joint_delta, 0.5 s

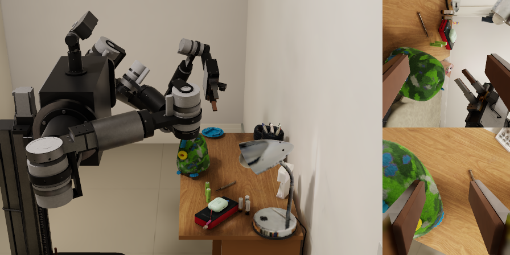R joints 5 114 10 -98 47 110 83, 362 49 168, 73 17 -66, 39 -90 19, 32. L joints 38 73 -79 -107 -88 93 -69, 460 266 205, 12 -91 -40, 5 -39 92, 58. Camera 376 -1780 1083, 0 90 -43, 100 0 0

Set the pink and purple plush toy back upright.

R502481490425511386372500 L495478488511476506511499
